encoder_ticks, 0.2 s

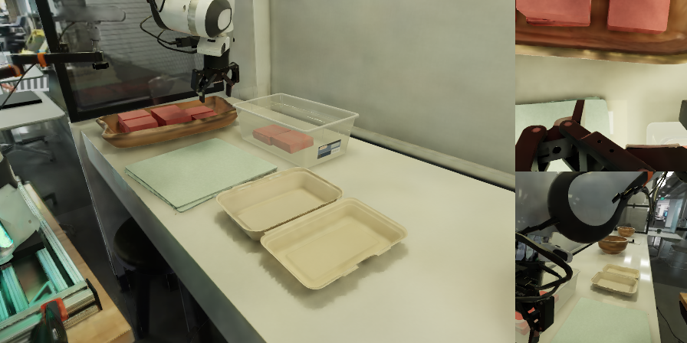R joints -33 43 51 -109 -28 141 126, 626 204 131, 5 27 -96, 99 -12 1, 88. Camera 25 -689 409, 58 68 -45, 75 -66 -5
1673,2534,2628,809,1726,3658,3478,88

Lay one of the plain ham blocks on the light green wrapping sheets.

1656,2568,2660,762,1759,3757,3490,88
